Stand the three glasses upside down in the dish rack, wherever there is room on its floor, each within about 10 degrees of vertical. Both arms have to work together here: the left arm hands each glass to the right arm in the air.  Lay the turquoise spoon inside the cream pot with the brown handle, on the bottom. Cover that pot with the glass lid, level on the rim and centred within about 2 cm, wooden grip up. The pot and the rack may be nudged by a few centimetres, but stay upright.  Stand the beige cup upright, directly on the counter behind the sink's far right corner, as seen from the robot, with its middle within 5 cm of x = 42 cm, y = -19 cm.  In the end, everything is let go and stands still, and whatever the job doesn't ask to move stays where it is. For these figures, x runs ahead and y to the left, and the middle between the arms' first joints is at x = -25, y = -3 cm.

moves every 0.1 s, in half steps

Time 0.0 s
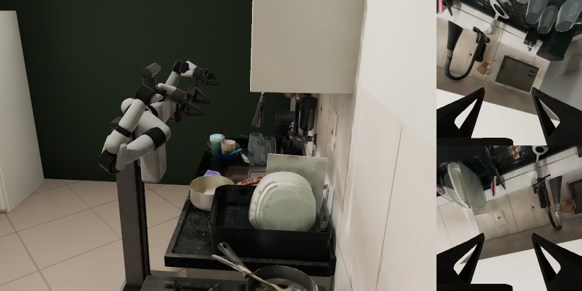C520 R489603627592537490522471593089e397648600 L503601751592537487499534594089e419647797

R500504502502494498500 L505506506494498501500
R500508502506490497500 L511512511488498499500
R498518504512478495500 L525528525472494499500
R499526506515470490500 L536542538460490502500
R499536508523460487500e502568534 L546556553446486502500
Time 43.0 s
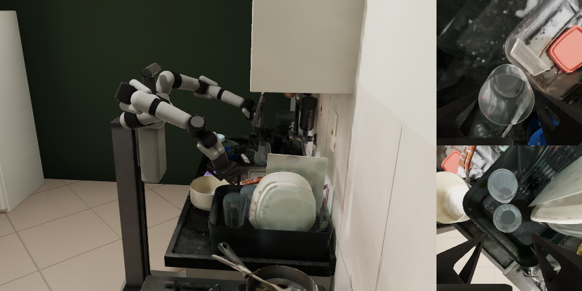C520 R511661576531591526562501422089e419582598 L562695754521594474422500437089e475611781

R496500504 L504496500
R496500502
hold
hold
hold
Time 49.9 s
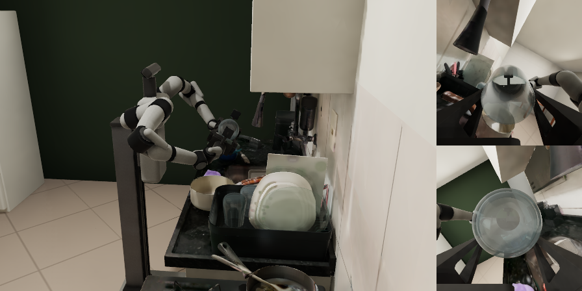C520 R509648683529475592587548486086e429622591 L513642693507460409413453514081e457618795

R500500500500500500488
R500500500500500500488
R500500500500500500494
R500500500500500500494
R500500500500500500494
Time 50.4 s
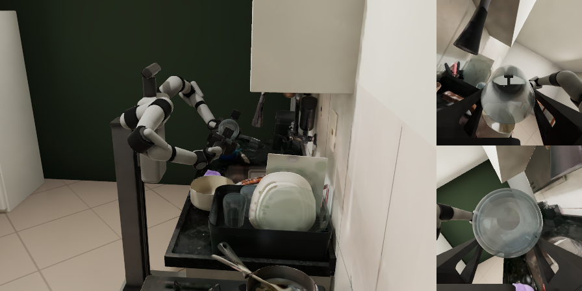C520 R509648683529475592587548486085e429622591 L513642693507460409413453513081e457618795

R500500500500500500504
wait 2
L500500500500502500514
L500500500500502500511
R499498486 L501502508502500500508
R497496474 L504506516
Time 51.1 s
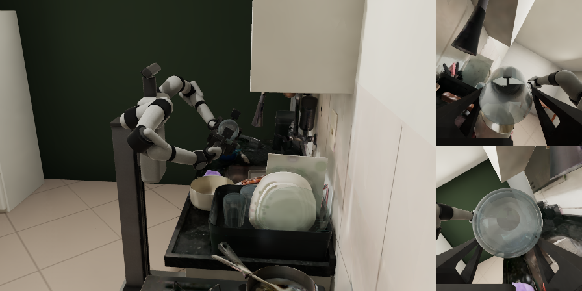C520 R509648683529475593587548486085e429622591 L513642693506460409412454514089e457618795

R496492440496500500500 L506508534
R495486414494502501500 L509510547
R497490382478504502500 L515520567511494505500
R497496363466506506500 L521530580521488512500
R500496351457508509500 L523536586534482516500
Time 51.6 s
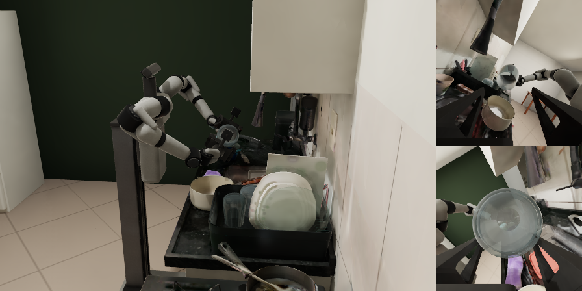C520 R508648656531493595584548475086e421600592 L515645707511468406414450507089e450610798

R498494353455508511500 L525536584540480518500
R499494355455510511500 L524538578544476519500
R499496357455510511500 L522536572544476519500
R497498358453508511500 L517536569544478519500
R497498358453506511500 L517536569544480519500
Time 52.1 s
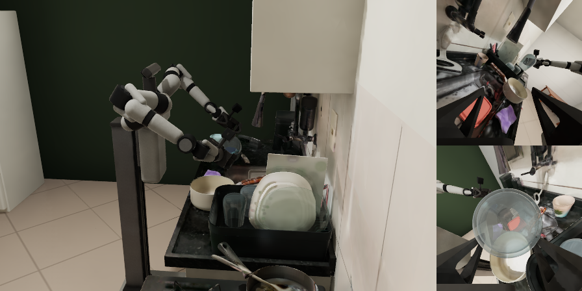C520 R508649619537536586576541450086e415584598 L520654725531508405426440470089e439595798

R497498358453506511500 L517534567544480519500
R495500360455508513500 L519532564544478519500
R495504360455510513500e519484506 L521528564544478517500
R493510358455510515500e526490503 L519532564544480517500
R489512362456508517500 L517532563544480517500
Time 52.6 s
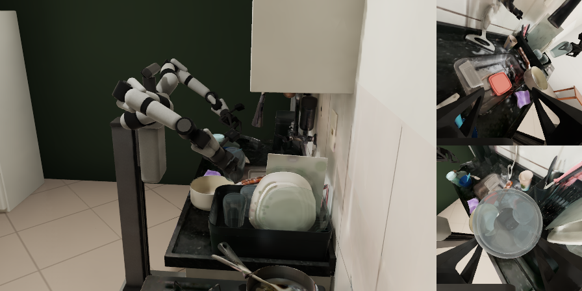C520 R509648583538572559569520431086e418581599 L524662740542548423445447436089e433589797

R488512367458508517500 L517532563542480518500
R494514384463508512500 L516530557538482516500
R492520392467508512500 L518530554534482516500
R493540414473506509500 L515530547530484515500
R495558430479506506500 L513530545530484513500
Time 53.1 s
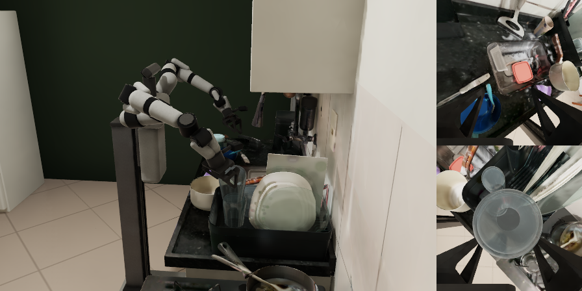C520 R507652555533589530564503423086e423585596 L528670753544575450462464415089e436590797

R498590460488504505500 L510530539525486511500
R500606480 L512530535523488512500
R499606494 L509534531519490510500
R500598496 L507538523515492506500
R500582500 L502540516509496505500
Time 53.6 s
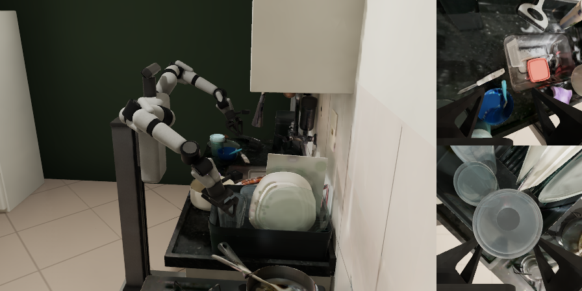C520 R506676551530591527563503422086e426597592 L531675759543584466471477407089e441592797

R504566500 L497544508502498504500
R504550498 L497538508
R502540496 L495532509
R500530498 L499524508
R500522498 L497522506
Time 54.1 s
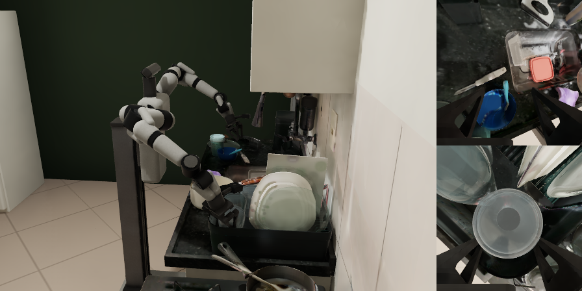C520 R507687551531591527563502422086e427605589 L531682760542584466471477407089e443595797

R502510498 L497518508
R500506496 L497514508
R498504496 L499510508
R498504496 L497510508
R498504498 L497510508
R498504498 L497510508
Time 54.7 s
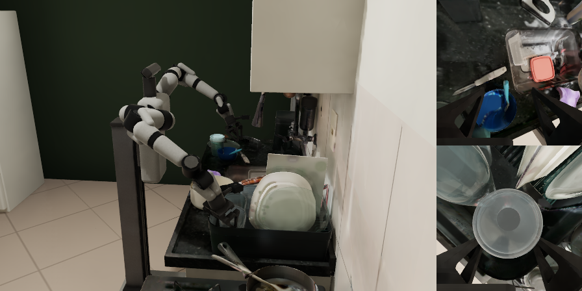C520 R508688551532591527563501422085e426606589 L530683760542585467472477407089e443595797

L499508506
L498504504
hold
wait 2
R500500500498500500514 L498500500500500502493
R500500500498500500505 L500500500500500502493
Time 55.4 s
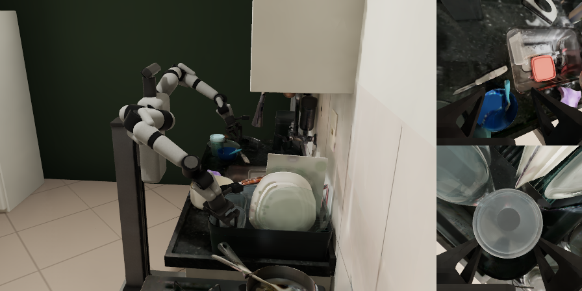C520 R508688551532591527563501422087e426605589 L530684760541585467472477407084e444596797

R498488498 L500506498500500500486
R496476496 L499514494500500500486
R493446495 L495534488500502502486
R494422497 L494546483500502500486
R502406498 L497550486502502500486
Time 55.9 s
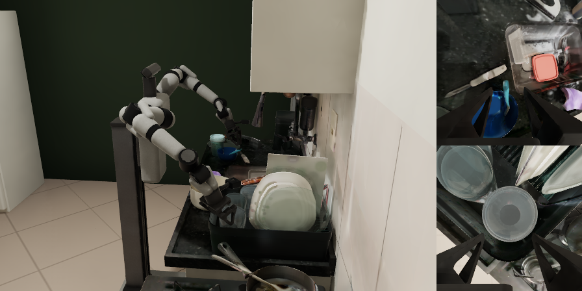C520 R505680549531592525561501421089e426599591 L529690758541585467471477407055e446599797

R504408500 L499548488502502502486
R500428504 L503538492500500500486
R496442504 L503534494500500500486
R497456506 L502526498500500500488
R496462504 L504520500500500500493
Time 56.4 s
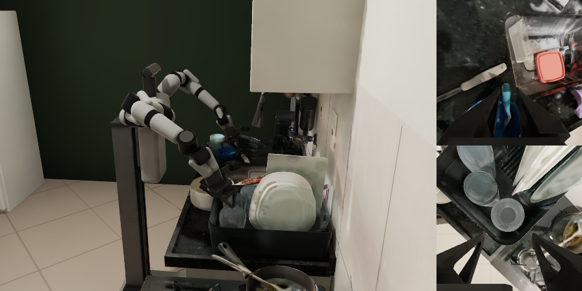C520 R506665548532591525562500422089e425591594 L530698757541585467471478407030e449604797

R498472504 L502514498
R498478504 L502510498
R499486506 L502504498
R499490506
R500490504
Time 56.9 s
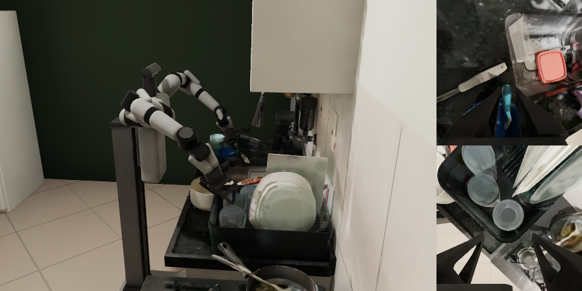C520 R505662549532591525563500422089e425589594 L530700756540585467471477407028e450605797

R498494504
R498494504
R498494504
R498494502
R500496502
hold
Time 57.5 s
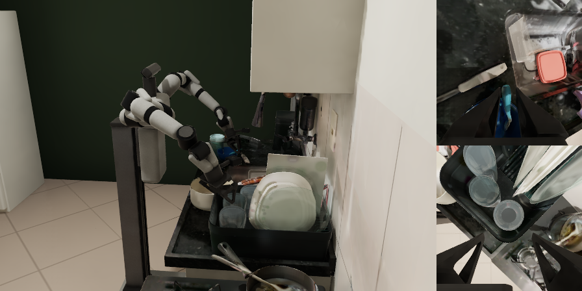C520 R505661549532591526563500422089e425589595 L530701756540585467471477407028e450605797

hold
hold
L500500500500500500495
L502500500500500500495
L500500500500500500491
L500500500500500500491
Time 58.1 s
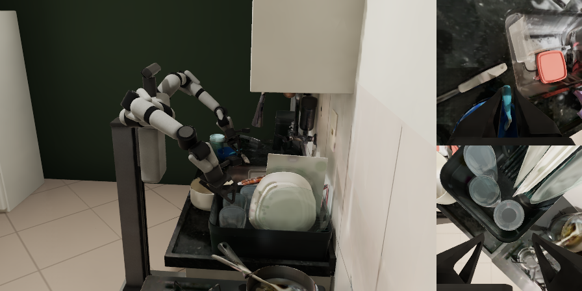C520 R505661549532591526563501422089e425589595 L530701756540585467471477407018e450605797

L500500500500500500491
L500500500500500500493
L500500500500500500494
L500500500500500500494
L500500500500500500495
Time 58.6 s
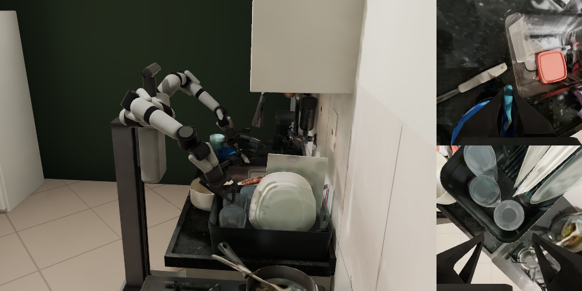C520 R505661549532591526563501422089e425589595 L530701757540585467471477407013e450605797

L500500500500500500506
L502486500
L504474500
L508440497
L514408497
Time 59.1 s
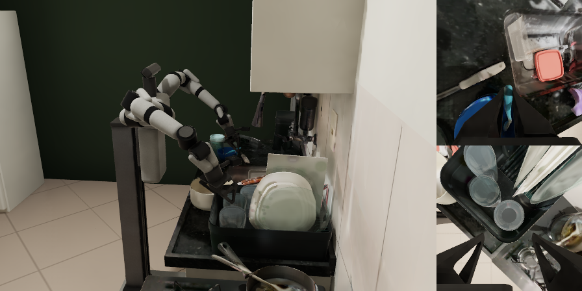C520 R505661549532591526563501422089e425589595 L530695756539586467471477407013e449603797

L523392493502502496500
L517396490502504498500
L502416462504516500500
L496428440506524497500
L481450401510540497500
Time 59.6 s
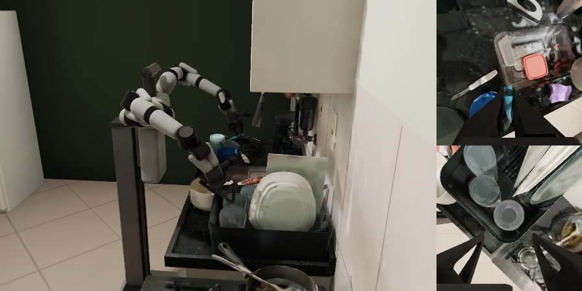C520 R505661549532591526563501422089e425589595 L531675748535587466460481410013e448596796

L471464376516554496500
L464482357516562498500
L464492357516562496500
L458502356516562496500
L452504354516560498500e586518440
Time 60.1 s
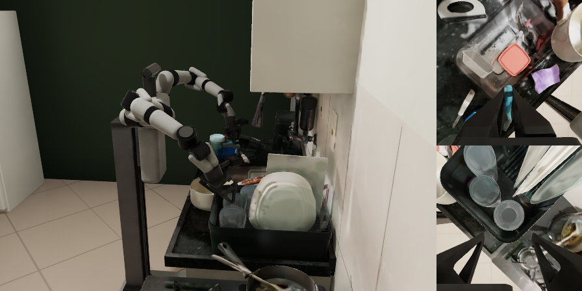C520 R505661549532591526563501422089e425589595 L521674715519592466420494440013e463601788

L450504354514558500500e588514424
L455500358516556498500
L455498358514552497500
L446502357514552499500
L445504361514550500500
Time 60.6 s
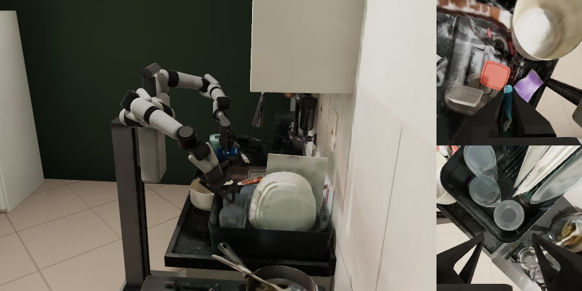C520 R505661549532591526563501422089e425589595 L511676683507596472402500478013e483606768

L445500361512546501500
L441498364512544501500e531476356
L439498366514542499500e512462350
L446494371512540497500
L446496375510538497500
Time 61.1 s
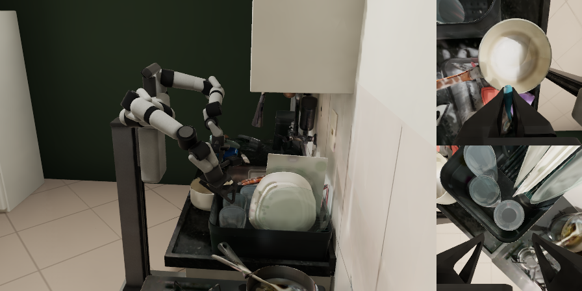C520 R505661549532591526563501422089e425589595 L498677647498598482402501517013e490603731

L451520401510532499500
L457536414508528499500
L468562441506520499500
L479578458504514500500
L484590480502506504500
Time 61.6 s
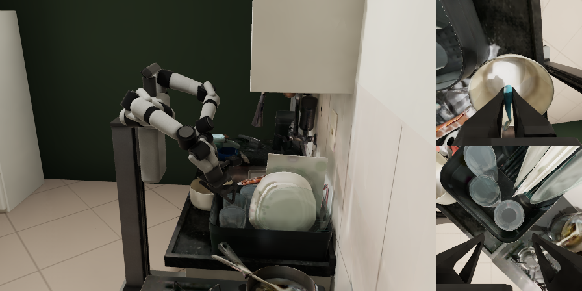C520 R505661549532591526563501422089e425589595 L491691630497599488406501535013e485606710

L489590493
L492578497
L494566497
L493550495
L496540496
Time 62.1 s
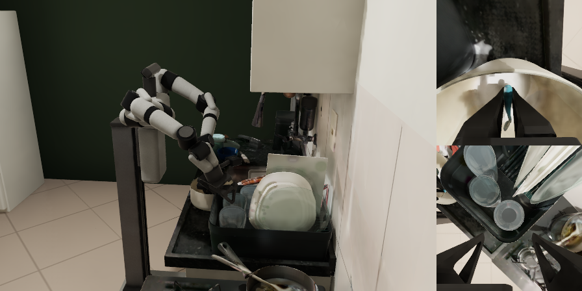C520 R505661549532591526563501422089e425589595 L490707630495599489406500535013e485617706

L498526498
L498518498
L500510498
L498504500
hold
